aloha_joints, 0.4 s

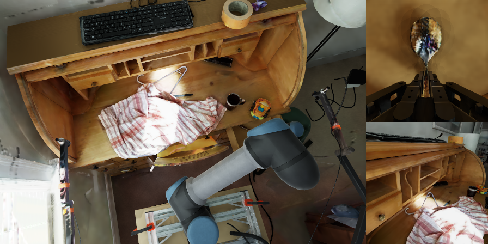R joints -254 -37 98 -139 -69 60, 376 -497 40, 29 29 -91, -70 72 0, 7. Camera 153 36 1260, 32 -9 -94, -26 -96 0
[-4.431, -0.649, 1.702, -2.419, -1.202, 1.044, 0.09]

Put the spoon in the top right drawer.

[-4.428, -0.644, 1.701, -2.426, -1.201, 1.053, 0.26]
